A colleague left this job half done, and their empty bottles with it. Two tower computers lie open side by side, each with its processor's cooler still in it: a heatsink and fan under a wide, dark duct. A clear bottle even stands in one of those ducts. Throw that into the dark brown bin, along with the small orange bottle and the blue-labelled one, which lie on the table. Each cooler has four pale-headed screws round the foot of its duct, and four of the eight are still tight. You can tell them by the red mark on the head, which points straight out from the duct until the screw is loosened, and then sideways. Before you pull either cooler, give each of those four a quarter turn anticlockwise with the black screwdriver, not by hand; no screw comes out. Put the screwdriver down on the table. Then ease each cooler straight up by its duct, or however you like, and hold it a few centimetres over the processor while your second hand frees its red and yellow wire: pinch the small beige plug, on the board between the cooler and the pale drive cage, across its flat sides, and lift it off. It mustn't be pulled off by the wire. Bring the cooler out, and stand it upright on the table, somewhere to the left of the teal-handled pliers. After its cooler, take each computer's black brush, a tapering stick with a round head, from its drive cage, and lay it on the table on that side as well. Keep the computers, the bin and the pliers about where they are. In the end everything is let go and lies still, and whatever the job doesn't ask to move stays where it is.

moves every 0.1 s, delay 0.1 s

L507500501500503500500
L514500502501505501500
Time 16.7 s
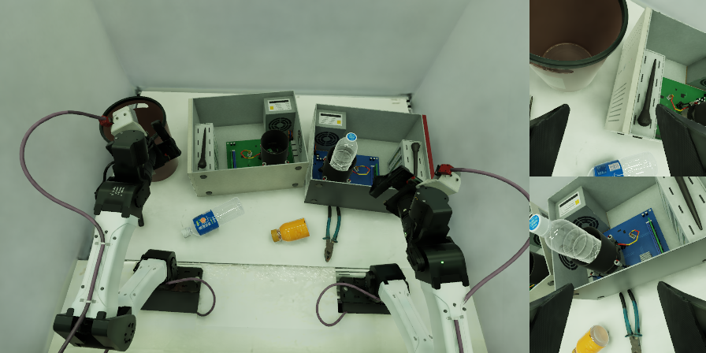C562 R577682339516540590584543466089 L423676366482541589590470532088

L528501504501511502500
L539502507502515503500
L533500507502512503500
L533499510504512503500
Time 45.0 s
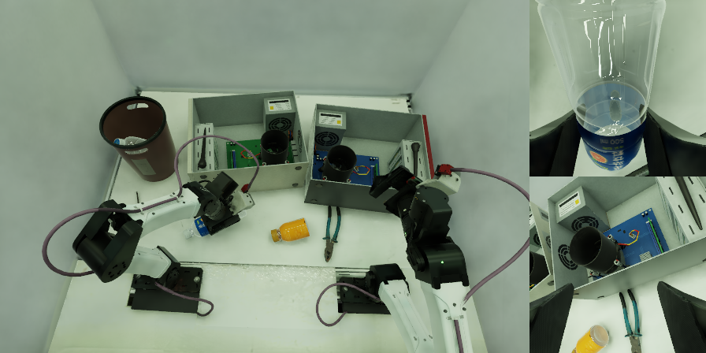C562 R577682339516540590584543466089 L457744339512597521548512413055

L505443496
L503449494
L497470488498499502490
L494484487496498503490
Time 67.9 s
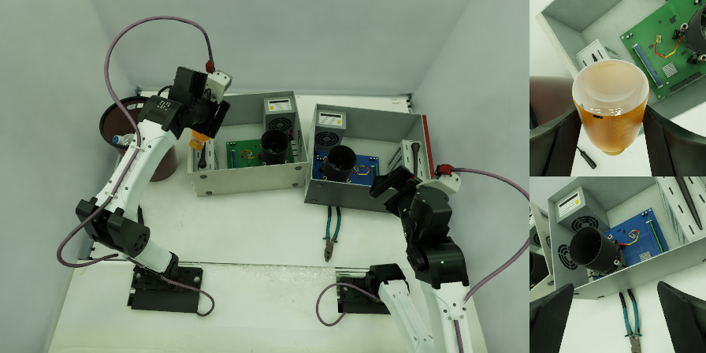C562 R577682339516540590584543466088 L455675388516571569590518460059

L473471521516491493490
L465469524517489493490
L460466525519488492490
L461464524521489492490
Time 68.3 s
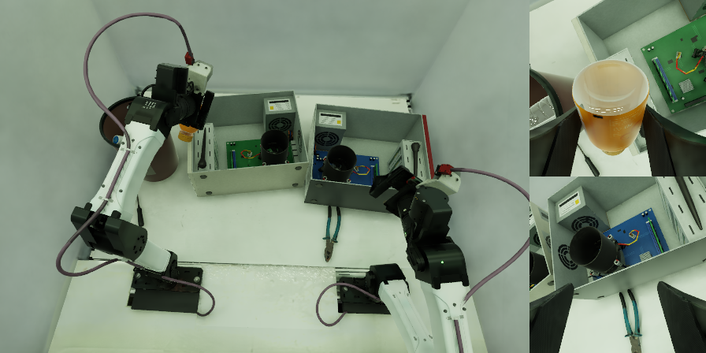C562 R577682339516540590584543466088 L445671393510564577594519472059

L465465522521490492490
L464464521522490493490
L463463522523489493490
L465465520522490493490
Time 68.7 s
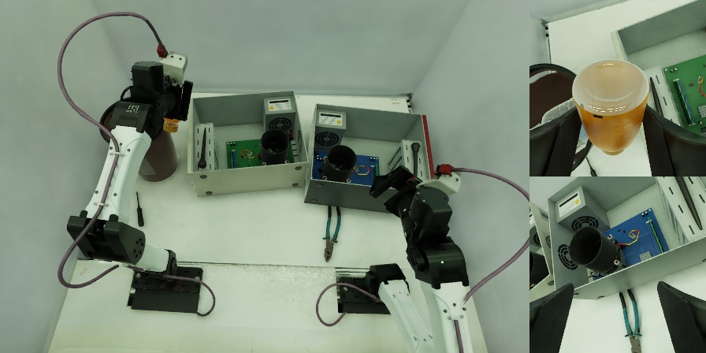C562 R577682339516540590584543466088 L432667398503553585597518486059

L463465519523489492490
L462464519524489492490
L466465516524491492490
L464464515525490493490
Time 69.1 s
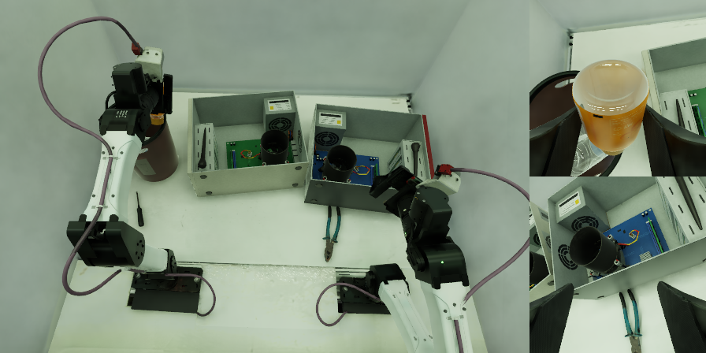C562 R577682339516540590584543466088 L419665402494541591599515500059

L463464514527490493490
L468464512525491494490
L465468511527491494490
L463470510528490494490
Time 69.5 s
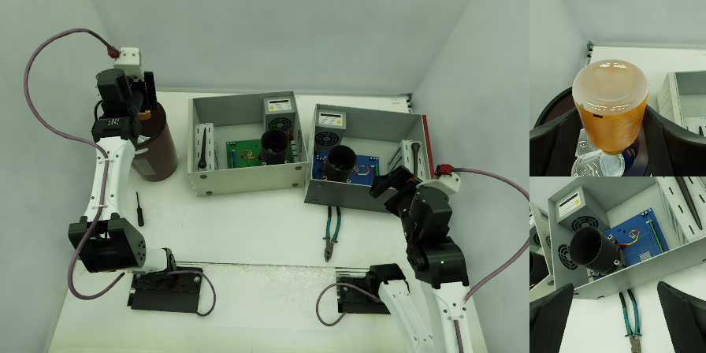C562 R577682339516540590584543466088 L407664405484529594599510513059

L470472507525493495490
L476482506523494496490
L483488505522496498490
L488492504519498498490
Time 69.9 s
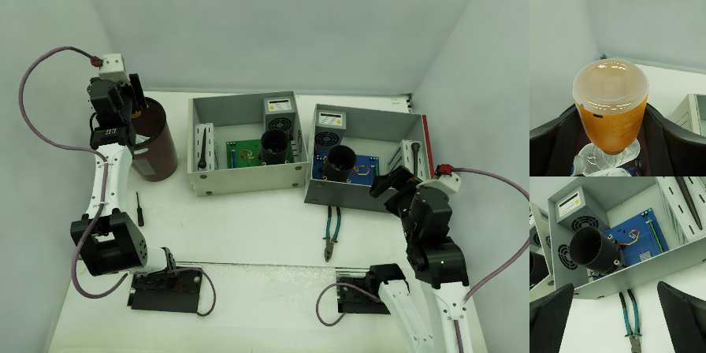C562 R577682339516540590584543466088 L398667407477517596597504523059

L491494502516498499490
L495487503516499499490
L498490503514500500490
L498492503512500499490
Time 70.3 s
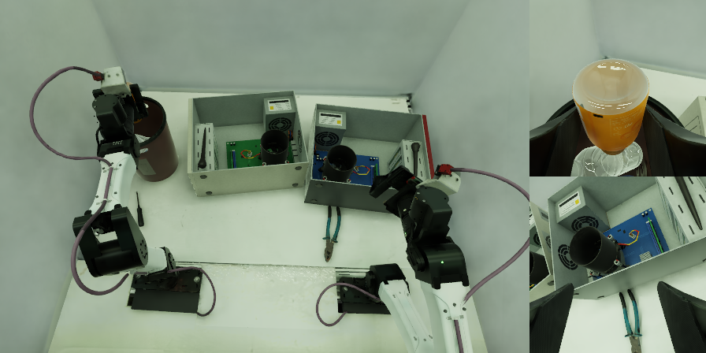C562 R577682339516540590584543466088 L395674407475512596597502525059

L498490503511500500490
L498488503510500499490
L498489503509500499490
L498491503508500499490
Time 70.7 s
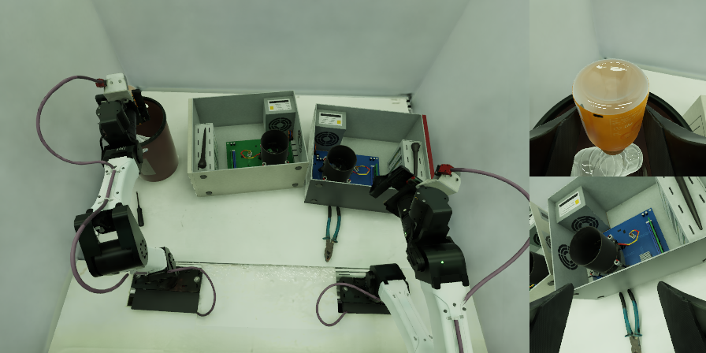C562 R577682339516540590584543466088 L396677407475509596597501525059

L497494503508500499490
L497496503507500499490
L497496504507500499490
L497493504506500499490
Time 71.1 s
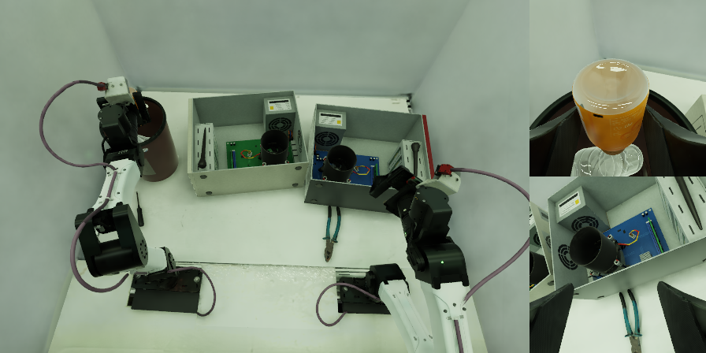C562 R577682339516540590584543466088 L396679406475507596597501525059

L497491504506500499490
L497491504505500499524
L497491504505500498524
L497492504505500498521
